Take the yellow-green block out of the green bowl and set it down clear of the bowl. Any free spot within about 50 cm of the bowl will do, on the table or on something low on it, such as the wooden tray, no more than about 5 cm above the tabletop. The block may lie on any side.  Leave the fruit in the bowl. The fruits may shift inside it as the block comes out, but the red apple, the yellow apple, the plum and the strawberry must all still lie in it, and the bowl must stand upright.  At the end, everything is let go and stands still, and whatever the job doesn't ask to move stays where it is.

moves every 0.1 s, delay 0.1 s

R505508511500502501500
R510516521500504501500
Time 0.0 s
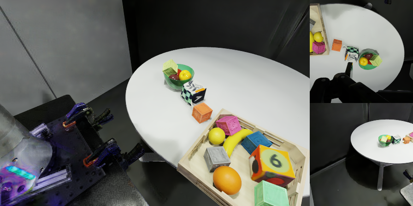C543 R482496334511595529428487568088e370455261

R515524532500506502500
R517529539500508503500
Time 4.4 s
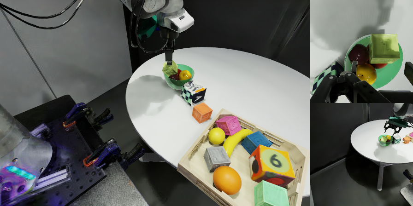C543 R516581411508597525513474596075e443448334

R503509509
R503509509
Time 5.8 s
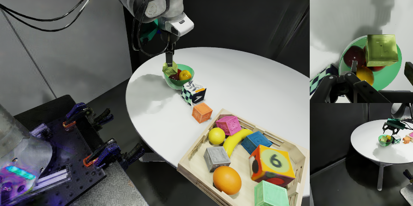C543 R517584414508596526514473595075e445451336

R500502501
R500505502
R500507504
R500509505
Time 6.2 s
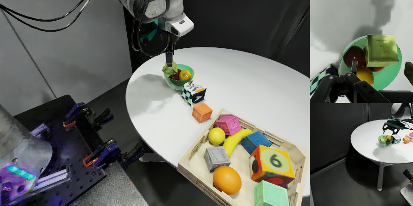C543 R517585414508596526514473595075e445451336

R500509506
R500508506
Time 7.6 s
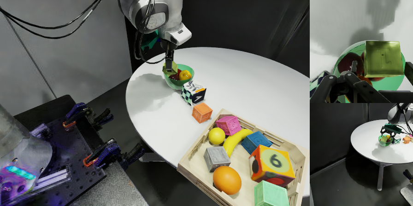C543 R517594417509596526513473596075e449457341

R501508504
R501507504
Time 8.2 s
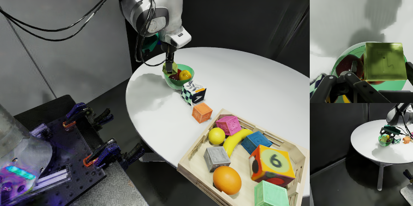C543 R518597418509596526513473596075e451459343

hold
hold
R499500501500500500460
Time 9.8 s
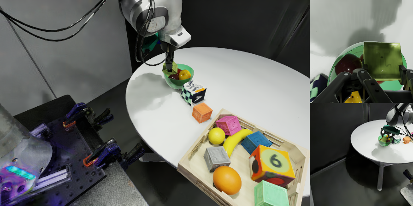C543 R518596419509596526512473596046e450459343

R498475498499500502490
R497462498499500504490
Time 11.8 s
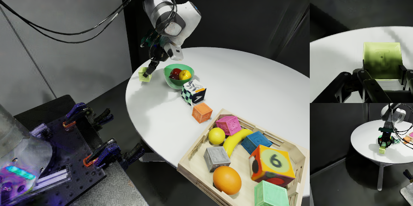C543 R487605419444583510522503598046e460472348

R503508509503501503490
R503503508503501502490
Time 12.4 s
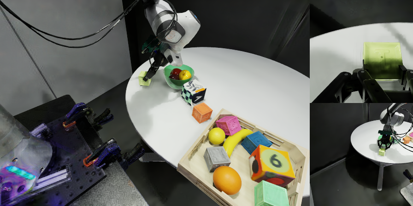C543 R486611419443581509521504598046e461476350

R505502509504501501490
R505502509504501501490
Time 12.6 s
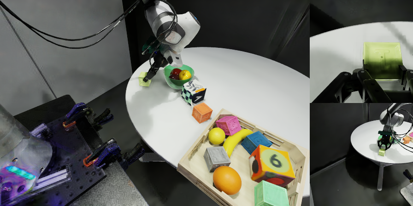C543 R486612419443581509521504598046e462477350

R505501509504501501490
R505500509503502501490
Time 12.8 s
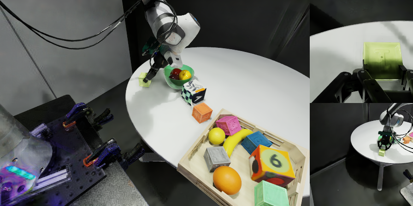C543 R486613419442581509521504598046e462477350

R505500509503502501490
R505500509503502501490
R505500509503502501490
R505500509503502501490
R505500509503502501490
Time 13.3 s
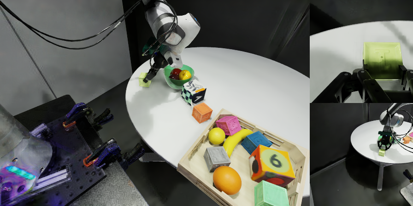C543 R487613419442581509521504598046e462477350

R505500509503502500490
R505500509503501500490
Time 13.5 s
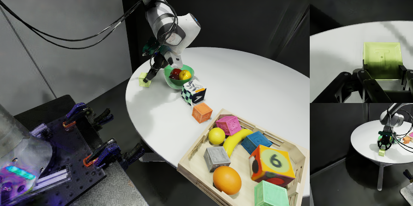C543 R487613419442581510521504598046e462478350

R505500509
R505500509
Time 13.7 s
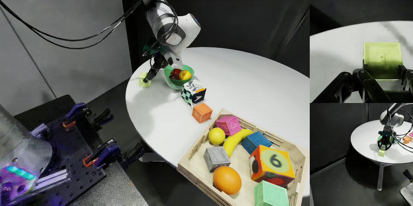C543 R487613419442581510521504598046e463478350

R505500509503501500523
R505500509503501500523
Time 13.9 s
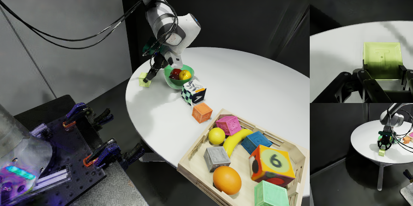C543 R487613419442581510521504598046e463478350

R505500509503501500523
R504499508502501500515
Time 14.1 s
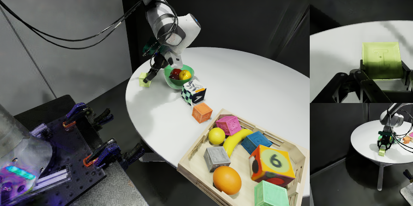C543 R487613419442581510521503598058e463478350

R503497505502501500505
R502496502
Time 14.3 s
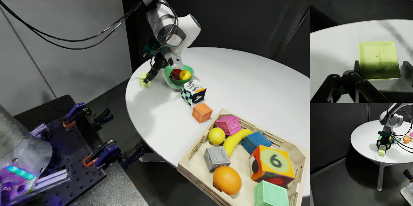C543 R487614421442581511522502598069e463479350

R501496500
R500497499
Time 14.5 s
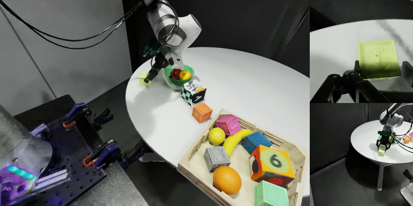C543 R488613421442581512522501597068e464479349

R499498499
R498498499
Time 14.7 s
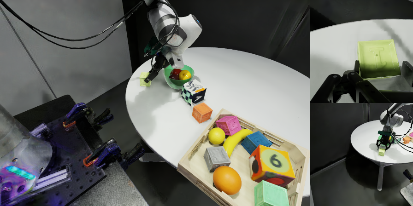C543 R488613421442581513523501597068e464479349

R498498499
R498498499
R499489498500500500520
R499480498500500500520
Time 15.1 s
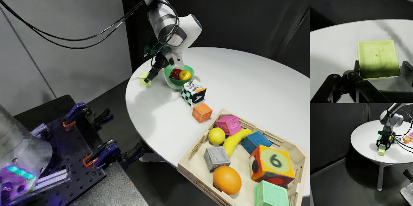C543 R488613421442581513523501597070e464479349

R499461497500500500517
R497446495499500500508
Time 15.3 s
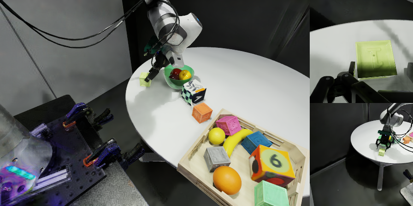C543 R489611422443581513523500597085e464478349

R494443492
R493447490497500502500
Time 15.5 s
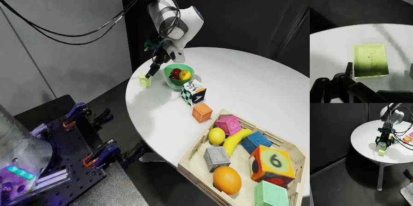C543 R489605423443581514522498598088e462475348

R493465488497501502500
R494481486496501502500
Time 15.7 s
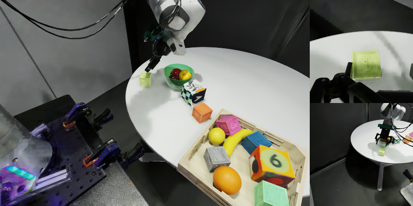C543 R489597424443581515521497598088e460470346

R494494486496501502500
R494499487496501502500
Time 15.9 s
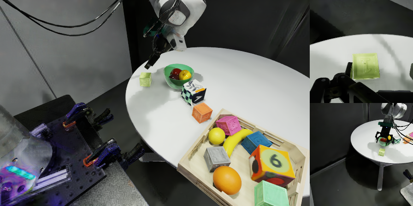C543 R489594424443581515521497598088e459468345

R495499489496501502500
R497498490496501501500
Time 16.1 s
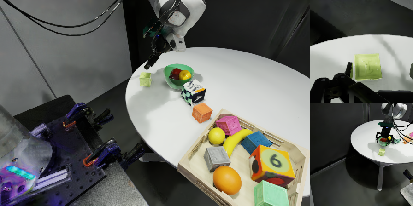C543 R488595423443581514522498598088e459468345

R498497492497501501500
R499497494
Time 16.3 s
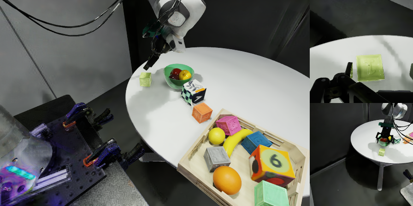C543 R488595422442580514522499597088e459468345

R499497496
R500498498
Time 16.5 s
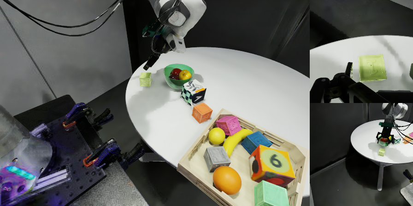C543 R488594421442580513523500597088e459468344

hold
hold
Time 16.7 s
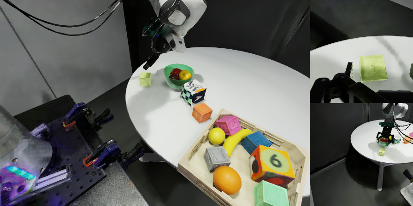C543 R488594421442580513523501597088e459467344

hold
R500502500
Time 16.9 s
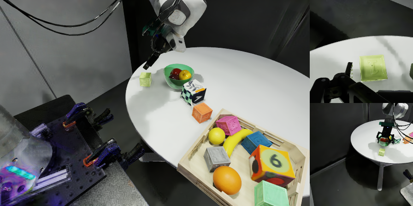C543 R488594421442580513523501597088e459467344

hold
hold
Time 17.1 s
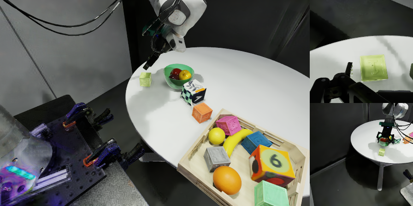C543 R488594420442580513523501597088e459467344

hold
hold
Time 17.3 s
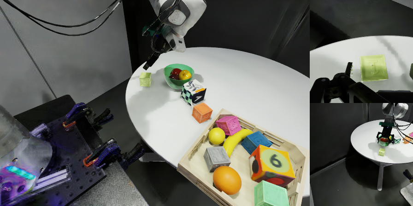C543 R488594420442580513523501597088e459467344

hold
hold
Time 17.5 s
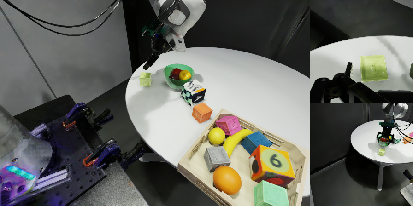C543 R488594420442580512522501597088e459467344

hold
hold
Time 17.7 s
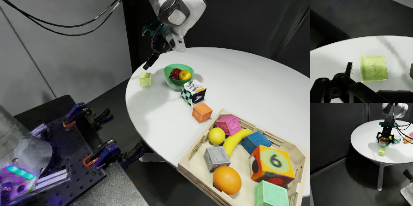C543 R488594420442581512522501597088e459467344

hold
hold
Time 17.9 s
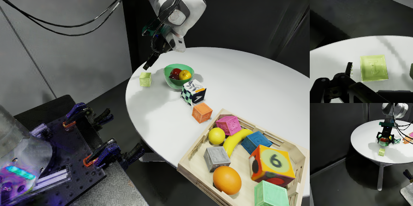C543 R488594420442581512522501597088e459467344

hold
hold
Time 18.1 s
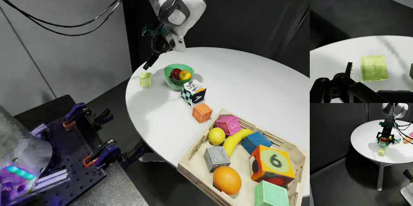C543 R488594420442581512522501597088e459467344

done
